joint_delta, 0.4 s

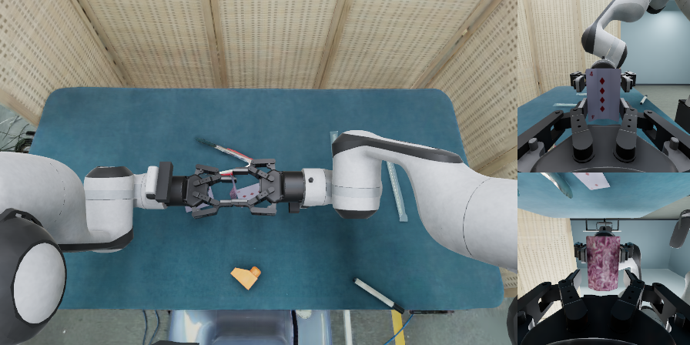R joints -34 37 43 -127 78 111 -18, 478 57 185, -6 100 0, -100 -6 0, 66. L joints 10 30 0 -130 -84 88 115, 476 77 153, 7 -100 0, -100 -7 0, 49. Camera 248 2 856, 37 1 -93, 6 -100 2

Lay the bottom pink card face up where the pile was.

R484475475497457475506506 L502485507492505521483500
